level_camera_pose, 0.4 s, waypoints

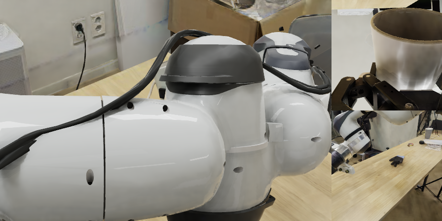R 10 633 932, -85 19 49, -52 -13 -84, 76. Camera 815, 0 60 80, 100 0 0
R503658483415519549448487416076

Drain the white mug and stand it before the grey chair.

R498655469423486562438491422036
